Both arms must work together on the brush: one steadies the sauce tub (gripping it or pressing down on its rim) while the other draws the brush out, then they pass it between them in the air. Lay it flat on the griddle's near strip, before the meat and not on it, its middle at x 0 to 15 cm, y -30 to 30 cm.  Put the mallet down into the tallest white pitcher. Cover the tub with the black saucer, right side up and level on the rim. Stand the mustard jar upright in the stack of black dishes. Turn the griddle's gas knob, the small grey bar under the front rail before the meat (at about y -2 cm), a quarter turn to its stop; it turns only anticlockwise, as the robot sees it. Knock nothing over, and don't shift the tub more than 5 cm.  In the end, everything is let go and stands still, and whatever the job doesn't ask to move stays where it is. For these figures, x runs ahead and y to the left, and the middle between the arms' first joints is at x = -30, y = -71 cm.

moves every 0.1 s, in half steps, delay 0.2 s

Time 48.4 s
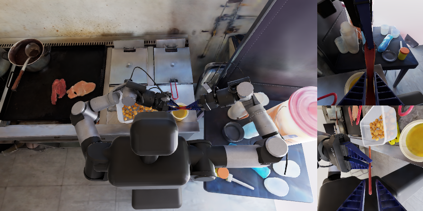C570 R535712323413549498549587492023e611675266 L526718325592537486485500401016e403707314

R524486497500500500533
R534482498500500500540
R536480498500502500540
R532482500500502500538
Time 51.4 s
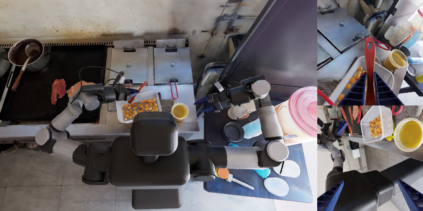C570 R547705321413550497550586492102e611677264 L465721353576551541563460434016e370699280

L405512479481462523490e483416447
L427512474483468521490e494420462
L447512473485476519490e499428474
L463512478487482517490e505440486
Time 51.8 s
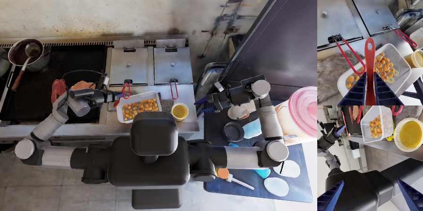C570 R547705321413550497550586492102e611677264 L442724351552568552585462464016e364683267

L477508485491488512490e506456494
L489504489496494508490e504476496
L496502496e502490498
hold
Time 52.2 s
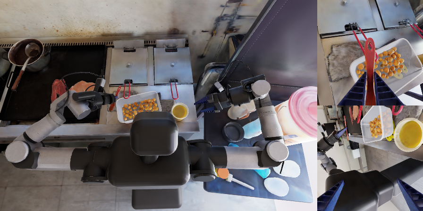C570 R547705321413550497550586492102e611677264 L435726347539577551592469477016e365672264

hold
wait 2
L494502502500498500490e498504498
L478510507496490500490e500500496
L453520514492478502490e500492496
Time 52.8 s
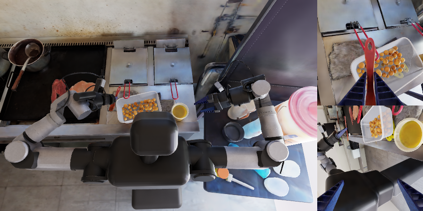C570 R547705321413550497550586492102e611677264 L434727346537577551593470478016e365671264

L429530518490466505490e502482496
L409540519486458507490e504478498
L393546518483452509490e506474502
L379550516485446511490e508472504
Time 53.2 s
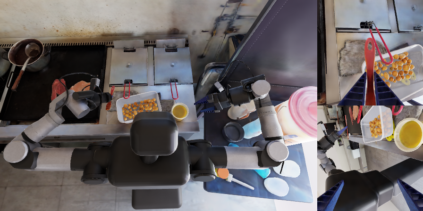C570 R547705321413550497550586492102e611677264 L424731349526581552596471497016e365669263

L369554509485444513490e510472509
L364556503485442513490e511474517
L362556499487442515490e511478525
L364556493489442517490e512482531
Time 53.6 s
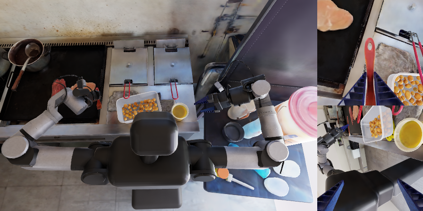C570 R547705321413550497550586492102e611677264 L399741352500587549591480537016e367663265

L371556487491444518490e512490537
L381556482495448518490e510500539
L389556480497452518490e508508540
L401556477497458518490e508514540
